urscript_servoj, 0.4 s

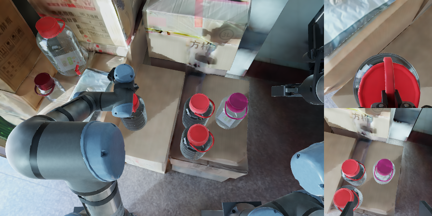R joints -72 -54 -112 -78 81 16, 372 -375 1273, 47 -1 -88, -1 -100 1, 87. L joints -93 -115 -113 -30 99 -36, 587 190 883, 21 14 -97, 56 -83 0, 13. Camera 60 6 1832, 43 0 -90, -3 -100 -2
servoj([-1.2646, -0.9351, -1.9614, -1.3543, 1.4184, 0.2771]) # right
rq_move(0) # right
servoj([-1.6160, -2.0093, -1.9737, -0.5296, 1.7239, -0.6299]) # left
rq_move(216) # left

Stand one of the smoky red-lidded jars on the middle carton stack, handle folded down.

servoj([-1.6140, -2.0114, -1.9695, -0.5264, 1.7255, -0.6279]) # left
rq_move(255) # left
